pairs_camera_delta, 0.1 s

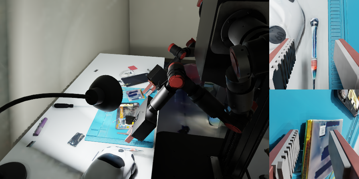R 67 20 1061, -68 73 5, -57 -49 -65, 26. L -20 177 713, -50 70 51, 14 -52 84, 33. Camera 608, 0 -85 -53

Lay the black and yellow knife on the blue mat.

R: position x=+8 y=-3 z=+4 rotation rx=-0.1 ry=+0.1 rz=+0.0 grip=-1 | L: position x=+2 y=+3 z=+0 rotation rx=+0.0 ry=+0.1 rz=+0.0 grip=-1
